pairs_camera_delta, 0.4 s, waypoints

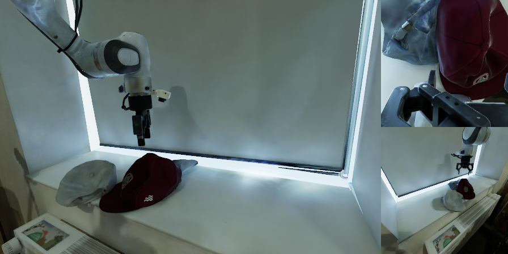R -160 53 657, 6 97 22, 2 22 -98, 88. Camera 362, -7 -97 -23

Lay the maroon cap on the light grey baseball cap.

position x=+3 y=+89 z=+19 rotation rx=+0.7 ry=-0.9 rz=-0.4
